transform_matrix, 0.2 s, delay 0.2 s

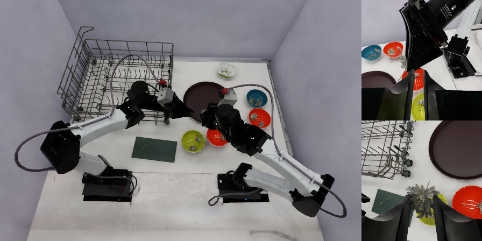R 212 -126 255, 82 32 -47, 17 -93 -33, 33. L 195 -57 300, -13 -99 5, -99 13 -6, 13. Camera -199 -21 976, 47 0 -88, 4 -100 2
right matrix: 0.540 0.171 0.824 0.212 -0.188 -0.930 0.316 -0.126 0.820 -0.326 -0.471 0.255; gripper: 0.033
left matrix: -0.055 -0.990 -0.131 0.195 0.058 0.127 -0.990 -0.057 0.997 -0.062 0.051 0.300; gripper: 0.013

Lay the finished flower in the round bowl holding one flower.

right matrix: 0.508 -0.053 0.859 0.209 -0.178 -0.983 0.044 -0.159 0.843 -0.175 -0.509 0.203; gripper: 0.027
left matrix: 0.121 -0.991 0.057 0.176 -0.062 -0.065 -0.996 -0.045 0.991 0.117 -0.070 0.260
